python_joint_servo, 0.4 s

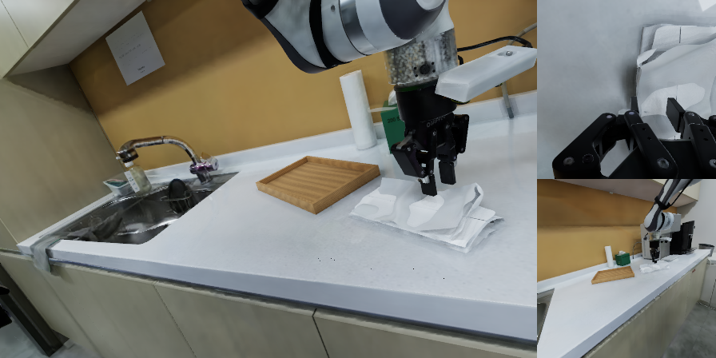R joints -7 31 -4 -103 5 133 -73, 642 -119 49, 0 2 -100, -85 52 1, 35. Camera 162 -199 294, 73 61 -31, 51 -79 -34
arm.servo_j([-0.128, 0.533, -0.067, -1.794, 0.090, 2.320, -1.276])
arm.gripper.move(0.035)

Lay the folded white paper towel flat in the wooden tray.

arm.servo_j([-0.116, 0.585, -0.072, -1.779, 0.075, 2.358, -1.266])
arm.gripper.move(0.036)
